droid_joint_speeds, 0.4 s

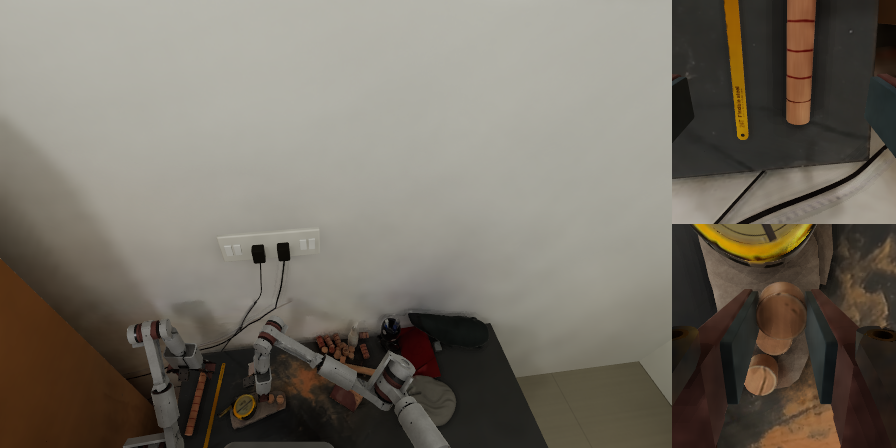R joints 158 -111 -149 -60 55 104 -35, 361 144 76, -3 12 -99, 97 25 0, 23. L joints 53 88 81 106 6 -143 13, 399 351 113, 0 0 -100, -1 100 0, 78. Camera -46 -63 1275, 70 -2 -72, 0 -100 2

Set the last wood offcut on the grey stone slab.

[0.01, -0.02, 0.00, 0.04, 0.00, 0.00, -0.04, 0.85, 0.00, 0.00, 0.00, 0.00, 0.00, 0.00, 0.00, 0.00]
